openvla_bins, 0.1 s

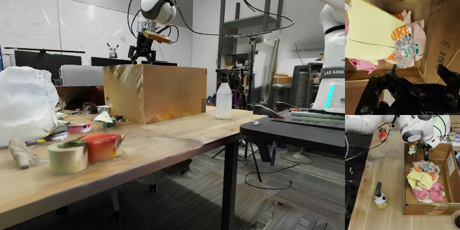R -160 -230 1009, -18 95 24, -71 4 -70, 82. Camera 199, 0 -98 -18

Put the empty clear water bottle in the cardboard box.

131 113 122 128 128 128 255
